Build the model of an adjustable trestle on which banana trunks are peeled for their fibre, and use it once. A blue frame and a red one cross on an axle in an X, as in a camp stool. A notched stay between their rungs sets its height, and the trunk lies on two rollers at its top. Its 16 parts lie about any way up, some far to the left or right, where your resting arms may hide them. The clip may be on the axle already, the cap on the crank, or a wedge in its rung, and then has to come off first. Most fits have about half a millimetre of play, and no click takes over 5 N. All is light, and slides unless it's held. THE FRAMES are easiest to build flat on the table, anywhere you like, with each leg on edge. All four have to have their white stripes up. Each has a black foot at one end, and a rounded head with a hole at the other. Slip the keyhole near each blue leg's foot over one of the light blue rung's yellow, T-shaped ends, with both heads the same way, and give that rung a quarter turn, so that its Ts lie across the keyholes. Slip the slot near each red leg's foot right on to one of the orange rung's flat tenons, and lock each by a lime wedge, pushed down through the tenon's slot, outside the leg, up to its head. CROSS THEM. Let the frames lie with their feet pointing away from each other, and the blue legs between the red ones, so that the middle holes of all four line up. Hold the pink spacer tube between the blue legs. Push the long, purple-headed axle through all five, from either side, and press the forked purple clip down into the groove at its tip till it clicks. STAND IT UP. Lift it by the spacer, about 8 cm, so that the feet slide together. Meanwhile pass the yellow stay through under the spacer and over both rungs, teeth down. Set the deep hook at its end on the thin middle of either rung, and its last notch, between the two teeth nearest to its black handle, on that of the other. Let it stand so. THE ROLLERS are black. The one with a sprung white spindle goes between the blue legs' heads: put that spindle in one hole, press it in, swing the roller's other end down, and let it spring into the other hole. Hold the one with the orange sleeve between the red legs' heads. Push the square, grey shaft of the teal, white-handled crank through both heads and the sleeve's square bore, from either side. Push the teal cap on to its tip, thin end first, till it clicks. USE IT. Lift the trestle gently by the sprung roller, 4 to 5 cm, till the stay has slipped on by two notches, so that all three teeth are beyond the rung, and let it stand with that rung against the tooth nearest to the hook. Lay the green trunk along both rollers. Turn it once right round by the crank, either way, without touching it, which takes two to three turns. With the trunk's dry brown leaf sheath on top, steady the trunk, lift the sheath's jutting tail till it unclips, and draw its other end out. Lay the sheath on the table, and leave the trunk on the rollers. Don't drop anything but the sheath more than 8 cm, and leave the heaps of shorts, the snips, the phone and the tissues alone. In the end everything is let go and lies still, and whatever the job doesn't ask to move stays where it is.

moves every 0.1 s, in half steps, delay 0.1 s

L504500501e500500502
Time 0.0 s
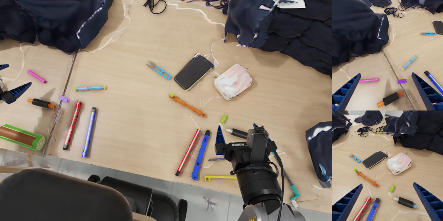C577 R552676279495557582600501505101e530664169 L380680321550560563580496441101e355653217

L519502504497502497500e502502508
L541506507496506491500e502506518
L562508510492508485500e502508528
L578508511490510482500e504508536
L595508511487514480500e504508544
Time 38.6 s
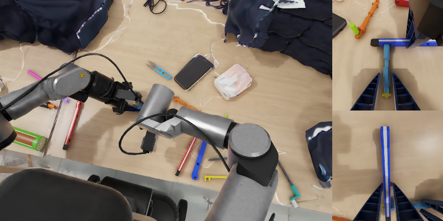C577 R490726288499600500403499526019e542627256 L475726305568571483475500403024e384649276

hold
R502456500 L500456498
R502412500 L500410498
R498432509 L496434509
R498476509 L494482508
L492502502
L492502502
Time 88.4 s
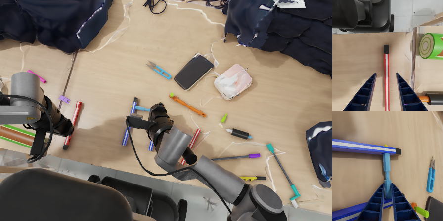C577 R484725301470581550522454586013e552653224 L407715278495598480402500522039e358609277

R508500506468500505490
R510500508468500505490
R510500508468502505490
R508500508468502505490
R508500508466502506490
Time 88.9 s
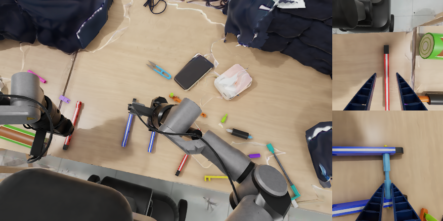C577 R484725301464590526523481595013e551646235 L407715278495598480402500522039e358609277

R508500506467502508490
R508500506469502507490
R506500509466502506490
R504500507466502506490
R504500507469502507490
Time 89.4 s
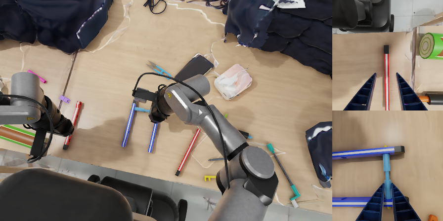C577 R484725301457590494523517596013e542643247 L407715278495598480402500522039e358609277

R504502507482502504490
R504502507
R503502505500502498514
R505502503500500498509
R503500503502500500506
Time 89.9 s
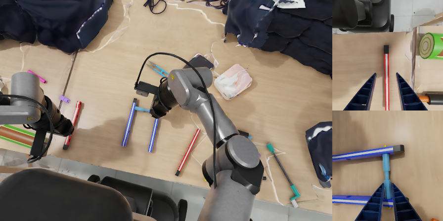C577 R485725301455588487524525594022e536641252 L407715278495598480402500522039e358609277

hold
hold
hold
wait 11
R502460501499496496508
R505420503499492494508
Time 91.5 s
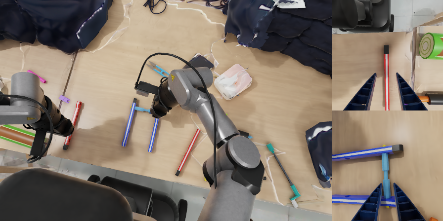C577 R485723301456589486523526594025e536640253 L407715278495598480402500522039e358609277

R509438512503478487500
R513476511504470481500
R512496507503468477500e460458538
R512496509505468476500e461456536
R517496512506468474500
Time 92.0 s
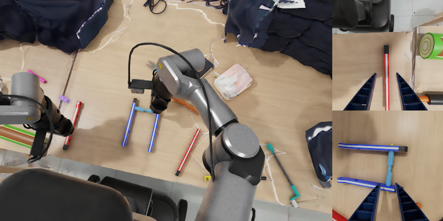C577 R488715303475595481504521598029e532632259 L407715278495598480402500522039e358609277

R514496509507468476500
R512494509507468478500
R512494509508466480500
R511496510510466479500e481466517
R512496507512468479500e487462515
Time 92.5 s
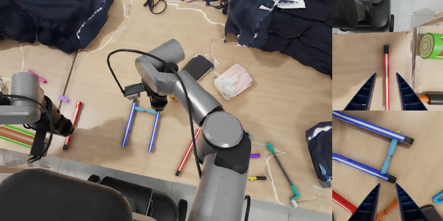C577 R492714305499599484479516597029e525626263 L407715278495598480402500522039e358609277

R519494510513466478500
R517494510514466480500
R515494511514468480500
R514494509514470482500e498468509
R510496506508482490500e497468507
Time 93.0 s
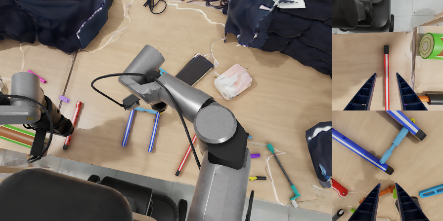C577 R495714307518598499454509588029e524620265 L407715278495598480402500522039e358609277

R514496507508482490500
R512496509512478489500
R509496504510480489500
R510496506510482491500
R510496506510480491500
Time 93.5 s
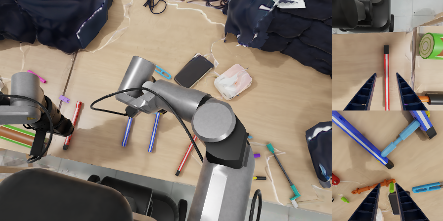C577 R497713309525596512441506580029e525615266 L407715278495598480402500522039e358609277

R511498504510480491500e504482501
R507498504509486494500
R510496506508486492500
R510496506510482491500
R509496504511480493500
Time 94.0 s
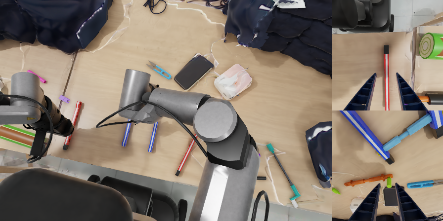C577 R499712311529593525429503571029e527613265 L407715278495598480402500522039e358609277

R509498504507486494500
R509498504509486494500e519512494
R508496506511482495500e524516490
R508502498509484496500
R506500501507488496500
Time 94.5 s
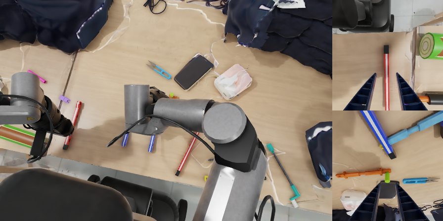C577 R501712312528589537420500560029e531613264 L407715278495598480402500522039e358609277

R505502497501494498500
R504502499
hold
hold
R505508503
R505514505
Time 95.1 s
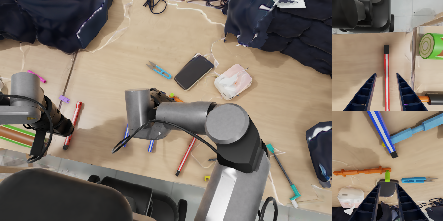C577 R502712312528588539418500557029e532614264 L407715278495598480402500522039e358609277

R505518505
R503516505e506528492
R503514505e508530492
R505514503
R505510505
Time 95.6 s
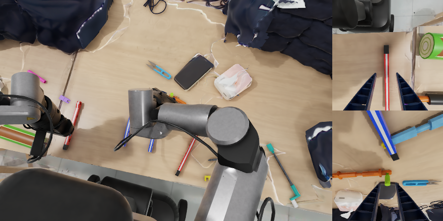C577 R503716314528588539418501557029e533618263 L407715278495598480402500522039e358609277

R503508505
R501508504
R501510504
R501510504e504520493
R503510503e506520492
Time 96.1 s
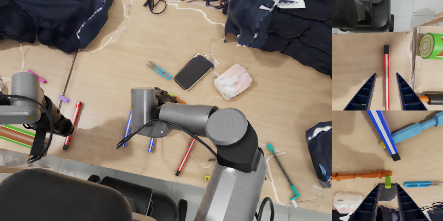C577 R504718315528588540418500557029e533620262 L407715278495598480402500522039e358609277

R502510501
R503508505
R501508504
R501508504
R501508504
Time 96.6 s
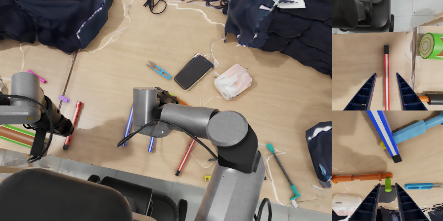C577 R504720316528588539418500557029e533623262 L407715278495598479402500522039e358609277

R501508504
R500506500502498500470
R500502500502500500470e503510495
R499502496498500500484
R500502498498500500489
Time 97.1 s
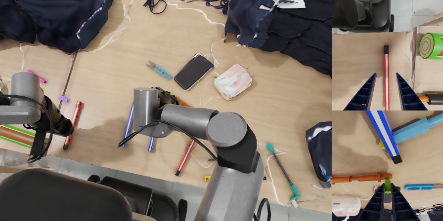C577 R504721316528587540418500557011e533624261 L407715278495598479402500522039e358609277

R502502500500500500489
R502500500500500500489
R500500498
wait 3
R500492498
R500484500
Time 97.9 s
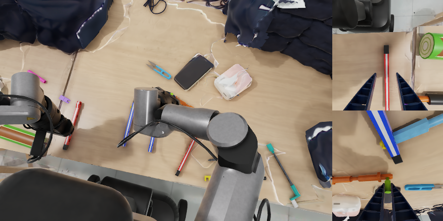C577 R504721316528588539418500557011e534624261 L407715278495598479402500522039e358609277

R501478504
R499474506
R499474506
R500474508
R499462506
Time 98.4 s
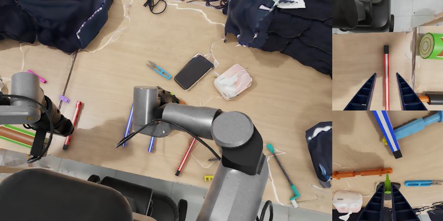C577 R505716316528588539418501557011e535621261 L407715278495598479402500522039e358609277

R499450506
R498464509
R500484508
R499496504
R501496504
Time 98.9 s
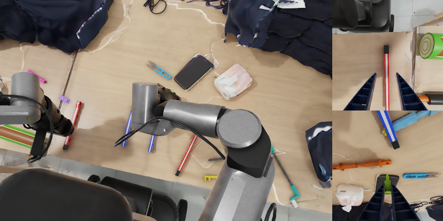C577 R505710316528588540418500557011e536617262 L407715278495598479402500522039e358609277

R499496504
R499496504
R499496504
R500496502
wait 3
R492502494497504507490e502502500
R472506476490514521490e511506493
R442508452481526541490e522512487
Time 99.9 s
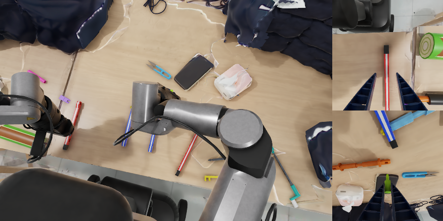C577 R503710315525589538419498559011e538617261 L407715278495598479402500522039e358609277

R414498440473536560490e532514480
R399474443471540568490e540516476
R393446455471542570490e541516472
R398424468473540570490e540516470
R416414485478534563490e536512471
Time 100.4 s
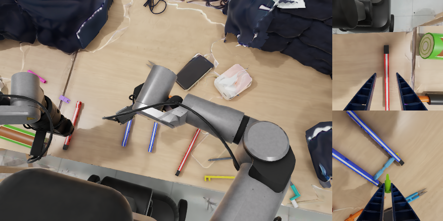C577 R476700301474596511456478587011e546620256 L407715278495598479402500522039e358609277

R441422493483526549490e530510477
R467448497490516529490e519506485
R487480499496508511490e506504492
R498498499
hold
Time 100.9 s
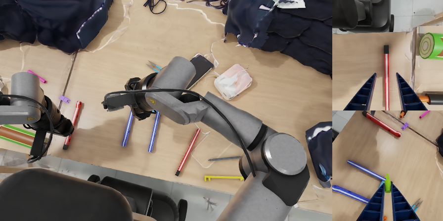C577 R468689300453588508473477594011e551623252 L407715278495598479402500522039e358609277

hold
hold
R493504504497502507490e499510496
R473512517493512524490e497536488
R457526535486526544490e493566477
R466544557481542558490e489592461
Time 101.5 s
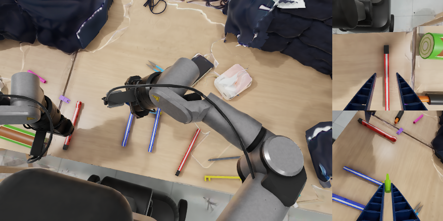C577 R463690304439579509485477596011e550630248 L407715278495598479402500522039e358609277

R499566582481562562490e485606444
R544596590483576557490e481608428
R591628575480582546490e476600421
R620648546478580530490e474584422
R616638514479566517490e478562433
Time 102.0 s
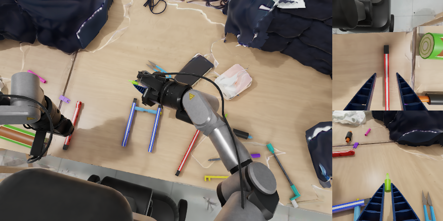C577 R474711325426551544547494588011e546650236 L407715278495598479402500522039e358609277

R576596493486542509490e484538457
R531542493493516504490e494516481
R501508498
hold
hold
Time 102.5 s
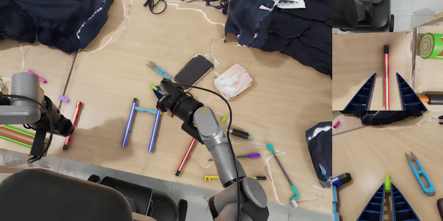C577 R487726325435551557568504573011e543658228 L407715278495598479402500522039e358609277

hold
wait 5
R500502498500500500514
R500502498500500500512
R500502500500500500509
hold
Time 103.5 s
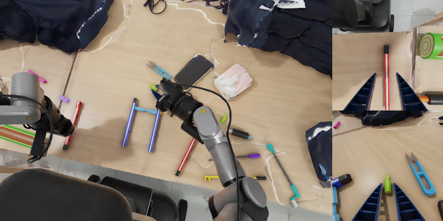C577 R487726325435551557568504574022e545657228 L407715278495598479402500522039e358609277

hold
hold
R502454500
R502410500
R500432502505498497500
R498478499503496497500
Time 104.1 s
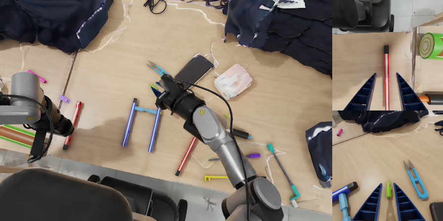C577 R487716325436551557569505573022e550653227 L407715278495598479402500522039e358609277

R499502496
hold
hold
hold
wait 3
L500512500500500500490
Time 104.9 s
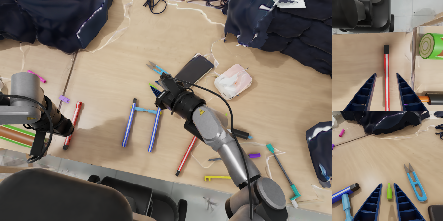C577 R487715325435551557568504574022e552652228 L407715278495598479402500522039e358610277

L500524500500500500490
L498530499500500500495
L498530499
L498526499
L500526498
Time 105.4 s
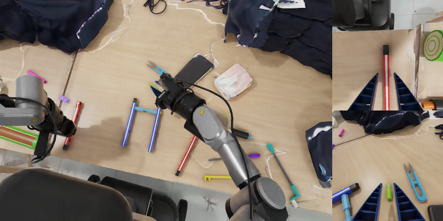C577 R487715325435551557568504574022e552652228 L407720279496598480403500522029e359613277

L500528500
L500530498
L498520499
L498508499498500500470
L498502500500500500470
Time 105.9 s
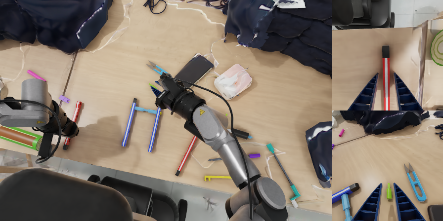C577 R487715325435551557568504574022e552652228 L407726278496598479402500522015e360616278

L500502500500500500485
L500502500500500500489
L500502500500500500489
L500502500500500500489
L500454500
L500406500
L498430511
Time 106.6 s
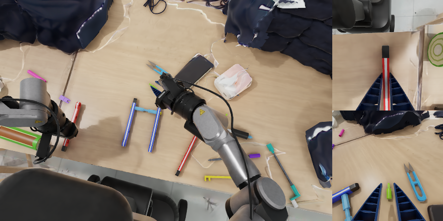C577 R487715325435551557568504574022e552652228 L407717277495597478403501522012e359614277

L498478511
L497496503
L497498503
L495498503
L497498503
hold
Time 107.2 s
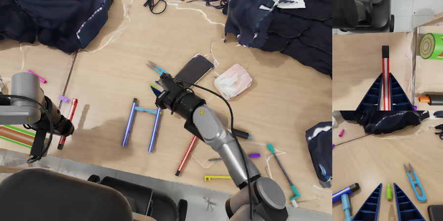C577 R487715325435551557568504574022e552652228 L407715278496598479403500522012e358610277

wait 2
L508502500e508506506
L534512496e523520519
L569526488498500499490e550540538
L596534480e572552547
L611534474498500500490e589558549
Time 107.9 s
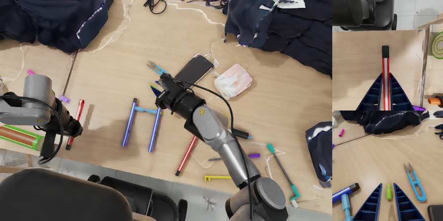C577 R487715325435551557568504574022e552652228 L416718277496598479402500520012e364614281

L617532465e603558544
L613530457e605550535
L599524457e598542524
L577516462502504500490e579532514
L549510474e551520507
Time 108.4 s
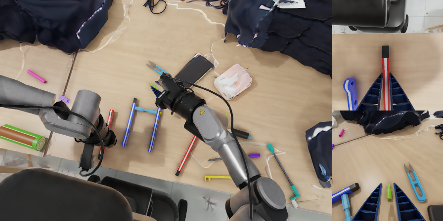C577 R487715325435551557568504574022e552652228 L444725268496598480402500520012e387626290

L522506487e523508503
L505502497
L503502495
L503502495
L503502495
L503502495
L503500495
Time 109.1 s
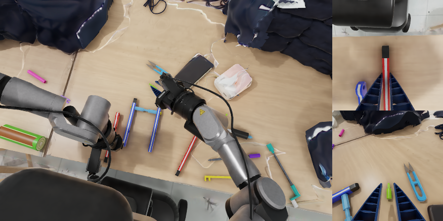C577 R487715325435551557568504574022e552652228 L446726267496598480402500521012e392628291

hold
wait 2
R511504495500498498500e505496497
R541508482496494491500e518488490
R580514465492488485500e535478482
R610510450492484481500e545470473
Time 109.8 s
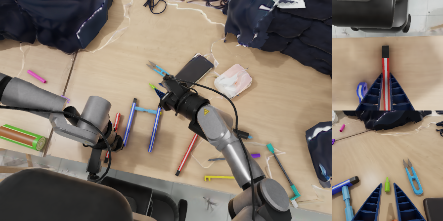C577 R492716322435555553565503576022e555650227 L446726266496598480402500521012e392628291

R625508438489482480500e550462468
R626496432489480480500e548458468
R612488435490482484500e542460470
R588486445493486487500e533468474
R555490465496492493500e520480481
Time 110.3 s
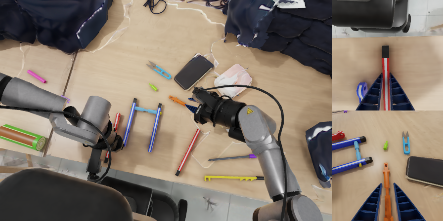C577 R523715305438570535549500587022e565641220 L446726266496598480402500521012e392628291

R521496485e508492492
R503500495
R499502496
R499504496
R497504497
hold
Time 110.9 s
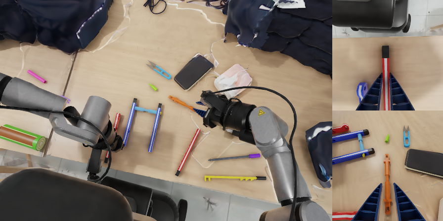C577 R526714303438571534548500588022e567639218 L446726266496598480402500521012e392628291

hold
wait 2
R498512500500500500508
R500524500500500500508
R501532498498500500505
R501530498
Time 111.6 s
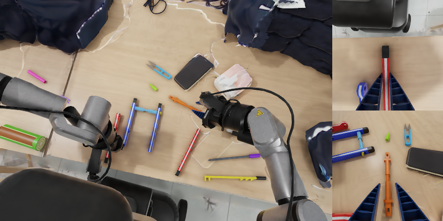C577 R526717303438571534548500588029e566640219 L446726266495598480402500521012e392628291

R500524500
R500524502
R500528500
R498528500
R500518500
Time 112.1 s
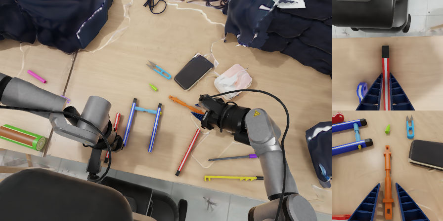C577 R526725303438571534548500588030e563644221 L446726266496598480402500521012e392628291

R500506500500502500469
R500500502500500500469
R502500500500500498484
R502500501500500498488
R502500500500500500487
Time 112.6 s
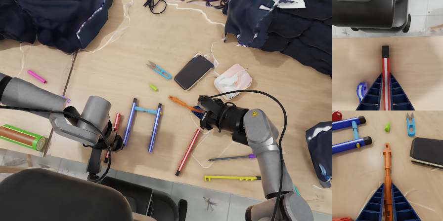C577 R525726303438571534548500588013e563644221 L446726266496598480402500521012e392628291

R504500499500500500487
R502456501
R502410501
R501386504
R499386506
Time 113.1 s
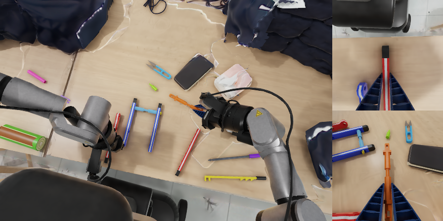C577 R526713302438571533549502587013e567639218 L446726266496598480402500521012e392628291

R499430506
R499474504
R498496500
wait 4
R492498492500496500490e501500496
R476498467498488499490e503504485
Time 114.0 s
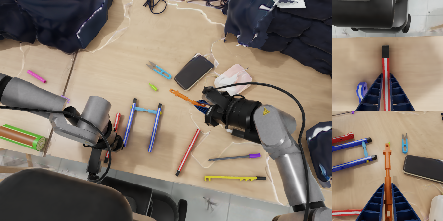C577 R525704302438571533547500588013e571633215 L446726266495598480402500521012e392628291

R458496434495480497490e503508470
R448494407495472497490e505510458
R448492393496468493490e505510452
R458492389497468488490e504508448
R470490396499470486490e502506448
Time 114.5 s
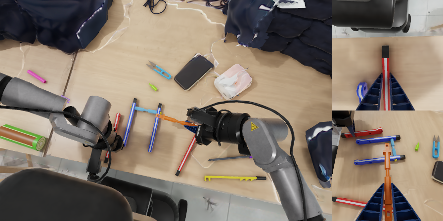C577 R515703282436575516527502596013e572634208 L446726266495598480402500521012e392628291

R483492409501476485490e502504454
R490492432501482487490e502500463
R496494458500488492490e501500479
R499496486e500500492
hold
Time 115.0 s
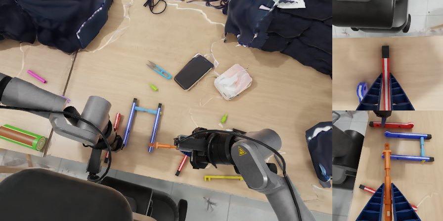C577 R511701264443582505509500600013e572635199 L446726266495598480402500521012e392628291

hold
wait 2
R489514498500502500490e498506499
R455546490499508504490e488524493
R408576474498512511490e474544487
R369582457500510518490e465556481
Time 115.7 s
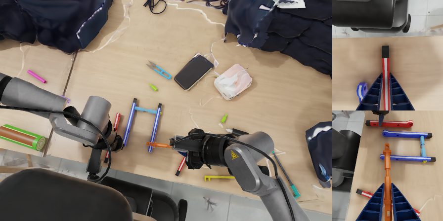C577 R503709263442581510516499599013e570639198 L446726266495598480402500521012e392628291

R352566446501508522490e462556480
R362540446501506522490e465546481
R403516461502502518490e476530487
R456504479500500508490e488512494
R488502494
